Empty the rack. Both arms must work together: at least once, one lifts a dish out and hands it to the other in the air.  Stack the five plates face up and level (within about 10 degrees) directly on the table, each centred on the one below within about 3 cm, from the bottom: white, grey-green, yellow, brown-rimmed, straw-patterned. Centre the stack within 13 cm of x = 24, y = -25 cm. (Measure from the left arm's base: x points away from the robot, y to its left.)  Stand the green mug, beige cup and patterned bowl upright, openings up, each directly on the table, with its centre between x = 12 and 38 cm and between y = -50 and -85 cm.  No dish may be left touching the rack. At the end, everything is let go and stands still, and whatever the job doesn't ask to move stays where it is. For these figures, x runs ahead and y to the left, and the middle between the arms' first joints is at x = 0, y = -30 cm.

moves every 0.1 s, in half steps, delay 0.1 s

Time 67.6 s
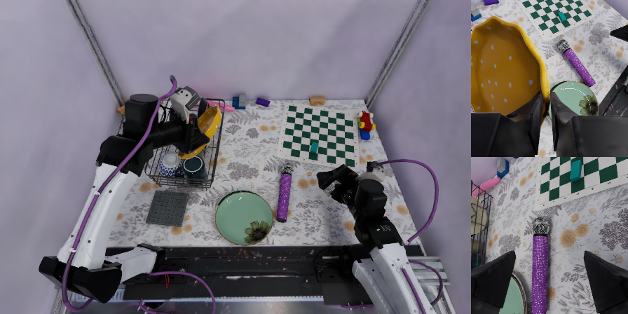C555 R576691362493533594580558485087 L482642364573540556564488424009

L523548492538500538492
L522546496538498538492
L525546497539498537492
L515534517536492529492
L516534519536492529492
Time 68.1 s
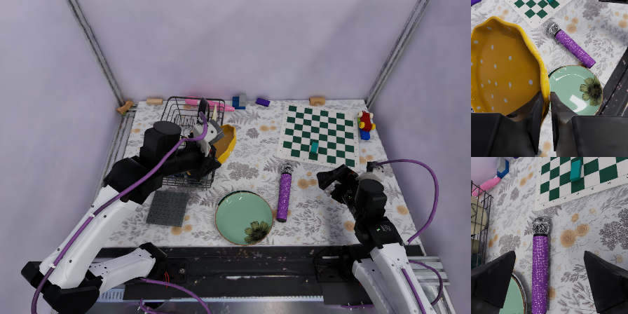C555 R576691362493533594580558485087 L490651349575546548552505415009

L517536518538490529492
L527546510540492532492
L521538517535492528492
L521538517534492526492
L521542521536490525492
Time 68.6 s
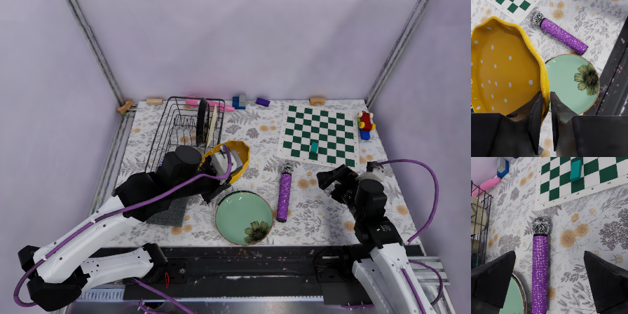C555 R576691362493533594580558485087 L497658339575551543541516410009

L525552515539490530492
L521542517534490526492
L520546519533488524492
L522552523536486525492
L526570517536486529492
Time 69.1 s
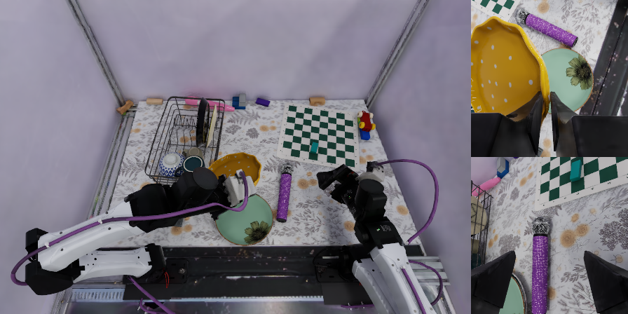C555 R576691362493533594580558485087 L502665331573554542532527409009

L521560521533486527492
L519564522531486528492
L516568525532482525492
L518578520535482528492
L513570523532482525492
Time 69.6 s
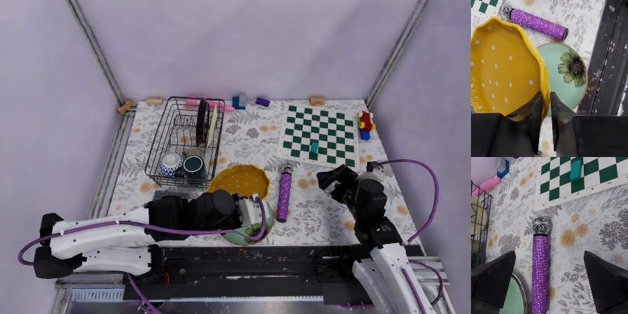C555 R576691362493533594580558485087 L507676323570560538521534408009

L509574524532482525492
L505576529533480522492
L504588527536480525491
L498578532535480523491
L494576534535480523491
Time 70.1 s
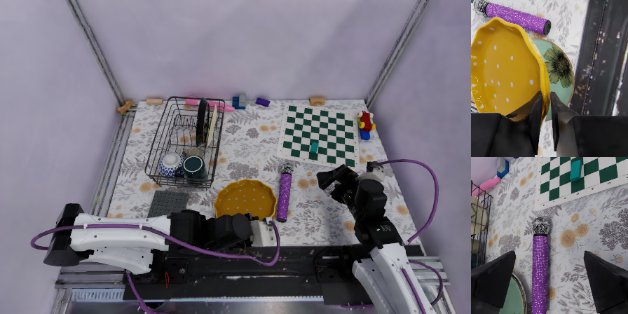C555 R576691362493533594580558485087 L512690316566566535512537408009

L490566545535478519491
L487564548538476520491
L483564548536478520491
L478556548536478520491
L476540551537478518491
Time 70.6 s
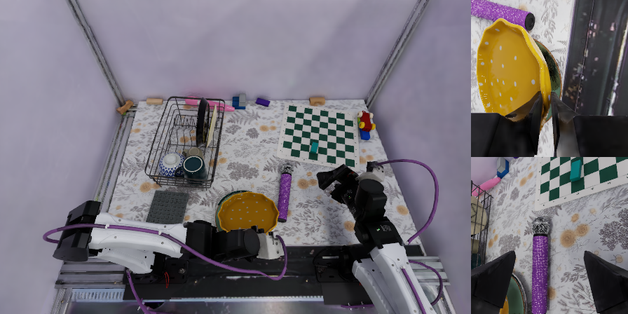C555 R576691362493533594580558485087 L514699314563569535510538408010

L475536554539478517491
L473536555539478517491
L469540557537478518491
L467542557538480520491
L467542556538480520491
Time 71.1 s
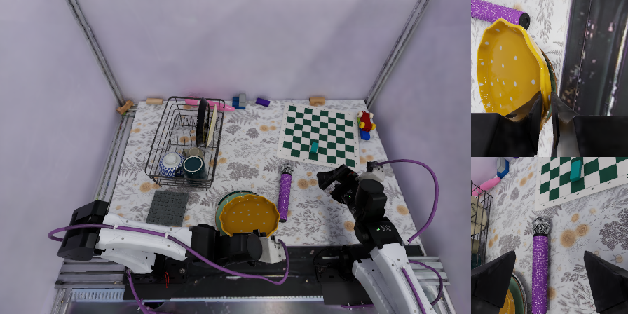C555 R576691362493533594580558485087 L515702313563569536510539408010

L467542556539480521491
L467536556538480520491
L466528558538480520491
L464524559537480518491
L464522559537480518491
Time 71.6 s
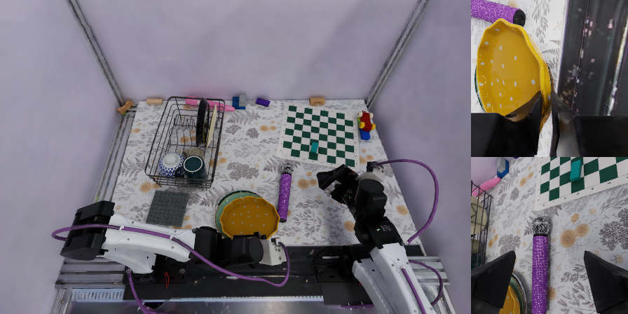C555 R576691362493533594580558485087 L515704313562569536509539409010

L464522559537480518491
L464522559538480520491
L463520557537480518491
L468506553535482514491
L476490547529482506491
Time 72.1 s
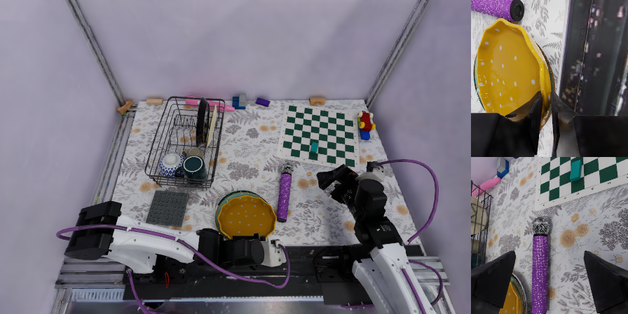C555 R576691362493533594580558485087 L512710315557571541507545411010

L484480541525484501491
L488480535522484500491
L490482531518486500491
L492484526515488499491
L492488521511490499491
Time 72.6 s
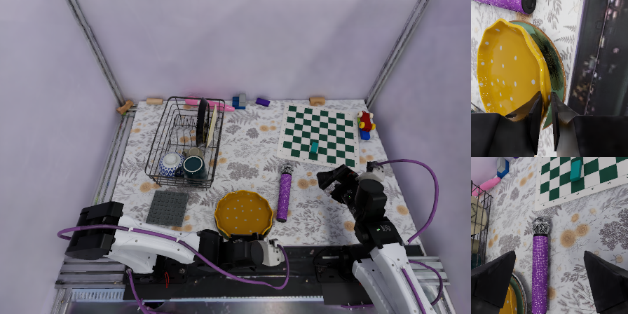C555 R576691362493533594580558485087 L511708318555568548510552415010

L494490516508492498491
L496492511504494500491
L498496505
hold
hold
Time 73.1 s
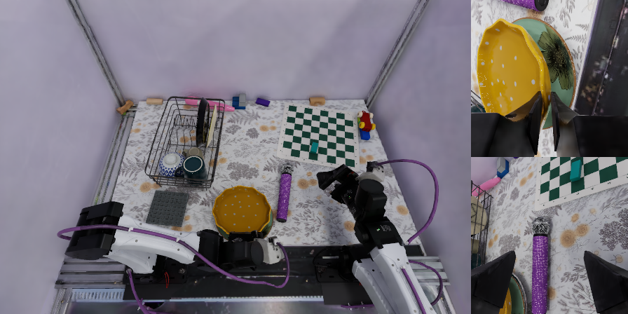C555 R576691362493533594580558485087 L511707320553566553513555418010

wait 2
L507508492504500500491
L511518486512502501491
L516526482518500500491
L521528479519500498491
L515524489515498495491
